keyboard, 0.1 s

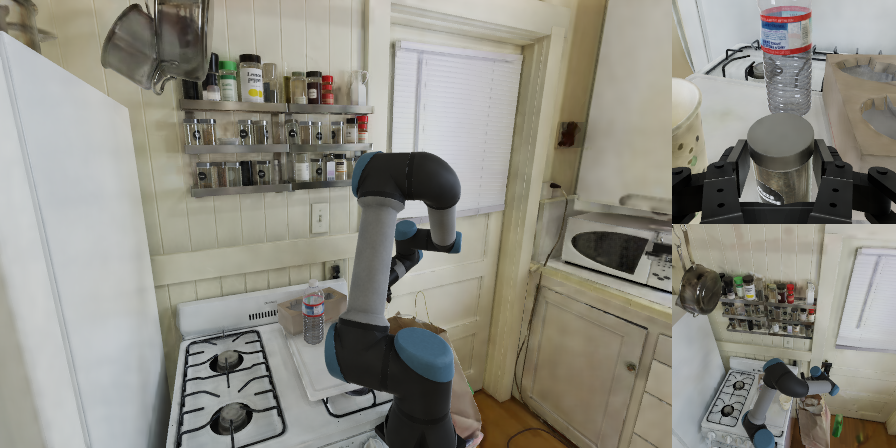R 77 486 993, -73 36 -58, -62 0 79, 41. Camera 639, 0 23 97, 100 1 0

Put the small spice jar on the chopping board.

> r1 x40
